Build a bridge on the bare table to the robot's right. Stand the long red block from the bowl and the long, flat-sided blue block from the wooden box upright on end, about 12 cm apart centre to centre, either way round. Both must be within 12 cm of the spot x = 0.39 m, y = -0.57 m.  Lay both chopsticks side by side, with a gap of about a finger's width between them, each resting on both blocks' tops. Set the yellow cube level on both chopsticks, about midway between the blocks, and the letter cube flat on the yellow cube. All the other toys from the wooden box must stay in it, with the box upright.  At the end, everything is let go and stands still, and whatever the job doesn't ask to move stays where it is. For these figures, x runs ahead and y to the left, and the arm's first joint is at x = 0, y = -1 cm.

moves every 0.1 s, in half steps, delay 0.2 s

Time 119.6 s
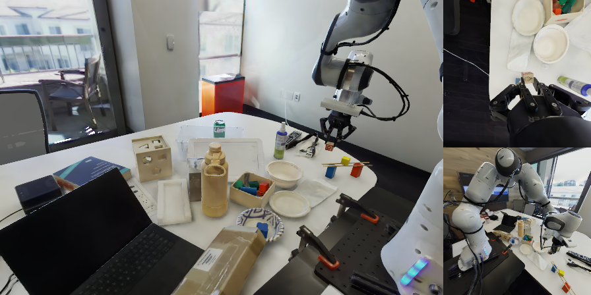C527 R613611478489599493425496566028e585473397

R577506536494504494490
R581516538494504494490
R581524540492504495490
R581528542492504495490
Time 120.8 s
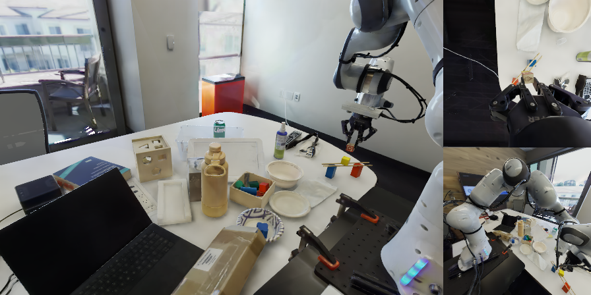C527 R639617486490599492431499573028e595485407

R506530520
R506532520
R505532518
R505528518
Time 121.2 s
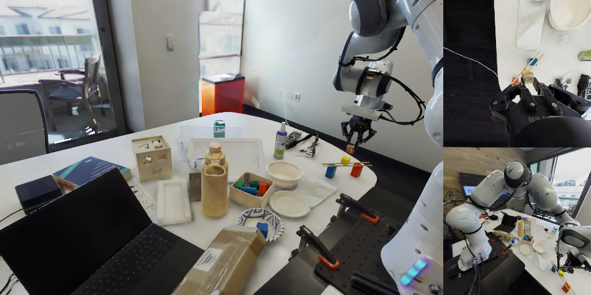C527 R640620487490599492431499572028e596487408

R505522516
R503518516
R503516514
R503514514
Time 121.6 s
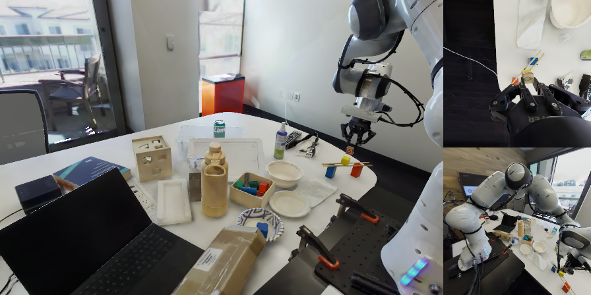C527 R640621488490599492431499572028e596489409

R503514514
R503514514
R503510512
R501506508
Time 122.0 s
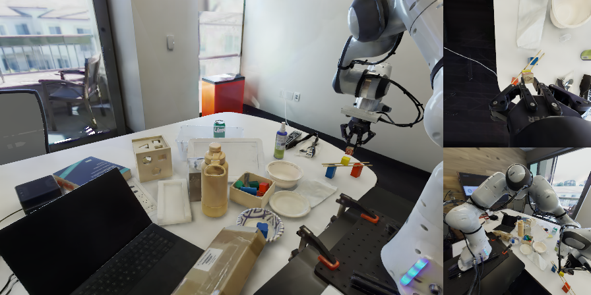C527 R640622488490599491431499572028e596490409

R500500504
hold
R500494498
R500494498
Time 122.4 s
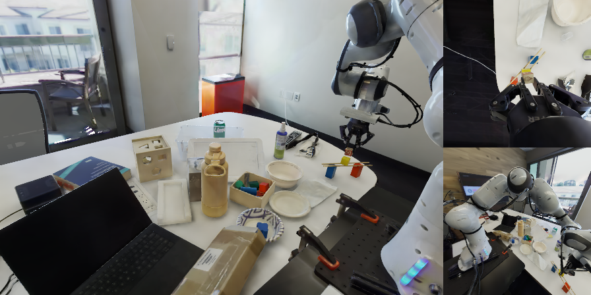C527 R641624490490599490430500571028e597493411

R500496496
R498496496
R498496496
R498496496
R498496496
R498496496
R498498496
R498500496
R498504494500504500490
R495508492
R495514492
R495520490
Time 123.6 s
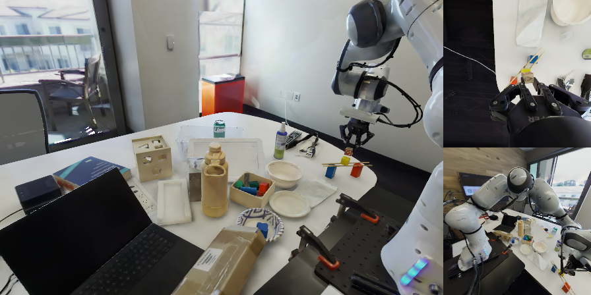C527 R641624490490599490431500572028e597493411

R496518494
R498520496
R500520498
R500520500
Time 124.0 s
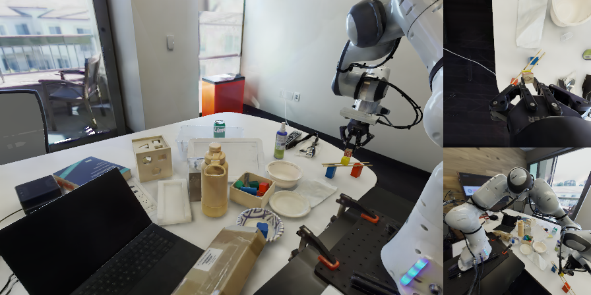C527 R640625489489599490431500573028e597493411

R502520502
R502520502
R504518504
R504518504
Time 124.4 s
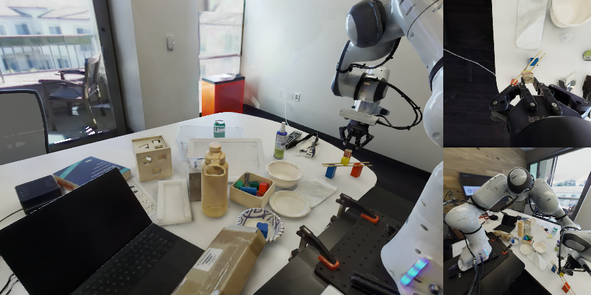C527 R640626488488599490431500573028e597493411

R504518504
R504518504
R504516506
R504512504
R504506504
R502500504
R502498504
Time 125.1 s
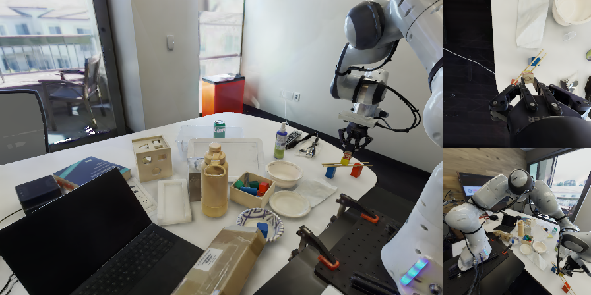C527 R640628488490599490431500573028e596494411

hold
hold
hold
R500498502500500500537
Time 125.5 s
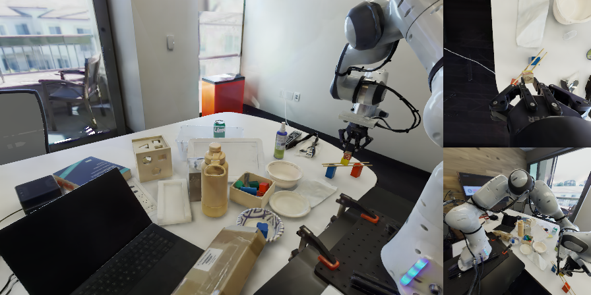C527 R640628489490599490431500573028e596494411

R500498502500500500537
R500498502500500500536
R500498502500500500528
R500498500500500500519
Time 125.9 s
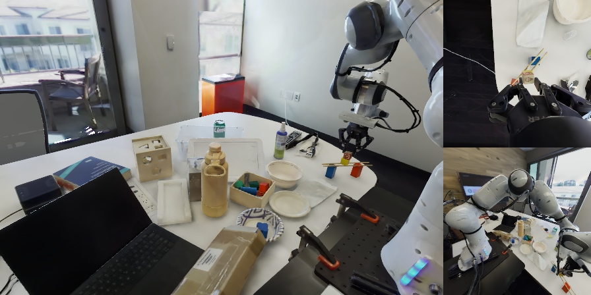C527 R640628489490599490431500573042e596494411

R500498500500500500509
hold
hold
hold
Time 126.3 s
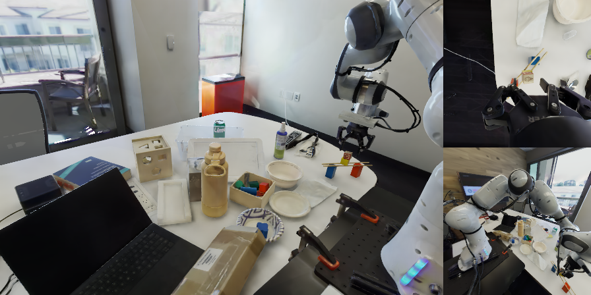C527 R640628489490599491431500573065e596494411

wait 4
R500496500
R500492500
R500480500
R500468498
R500446496
R497426492
R493408486
R491398481
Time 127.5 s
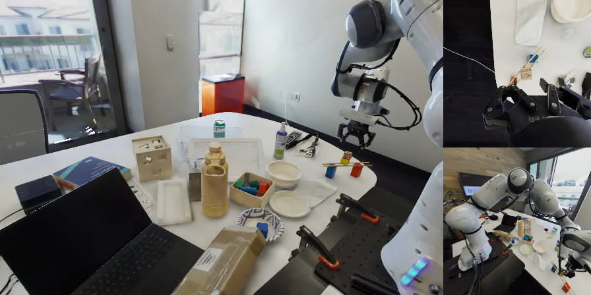C527 R641624491490599493432499573064e597492410

R490412475494500500500
R490430469494500500500
R489460467492500499500
R491480467492500499500
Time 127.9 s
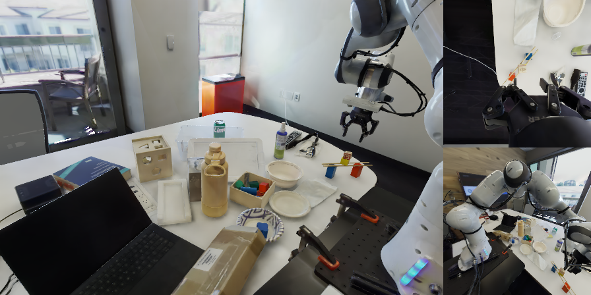C527 R641612493490599494431497573064e596486408

R492492469492500499500
R494496470492500499500
R494494472492500499500
R494494472494500498500
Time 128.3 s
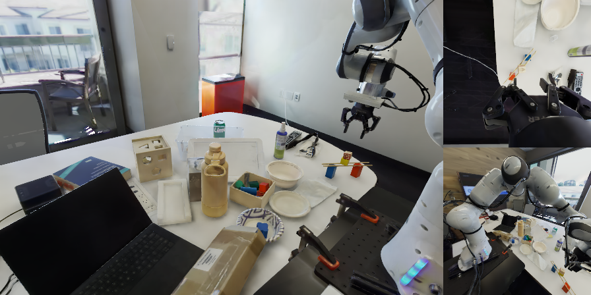C527 R641608492489599494431497573064e596484406

R494492478
R495492484
R497494492
R500496496
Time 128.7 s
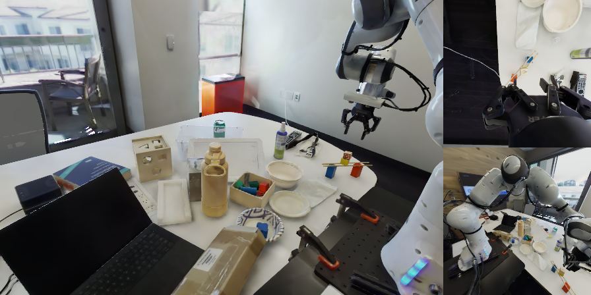C527 R640608490490599491431499573064e595483406

hold
hold
hold
hold
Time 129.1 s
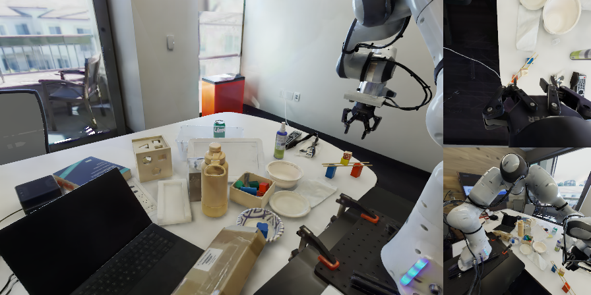C527 R640607488490599491431500573064e595482405

R500502504
R500502504
R500502504
R500502504
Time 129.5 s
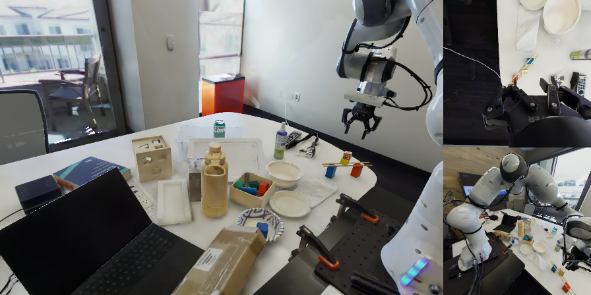C527 R640607488490599491432500573064e595482405

R500502504
R500502504
R500502504
R500502504
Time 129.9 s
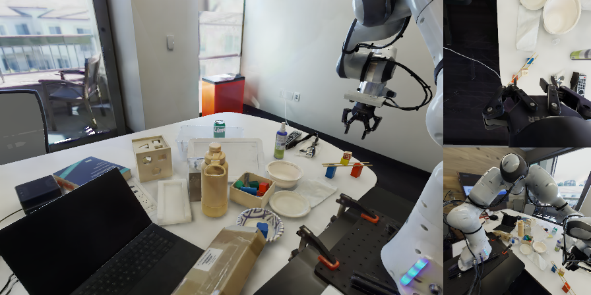C527 R640607488490599491432500573064e595482405

R500502504
R500502504
R500502504
R500502504
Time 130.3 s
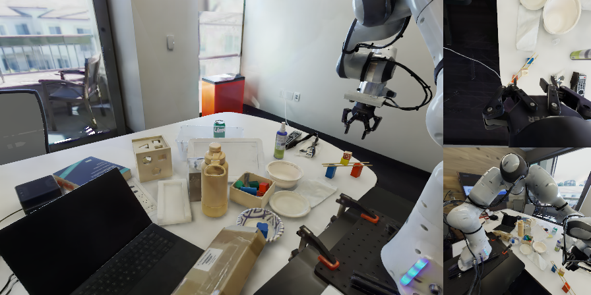C527 R640607488490599491432500573064e595482405

done
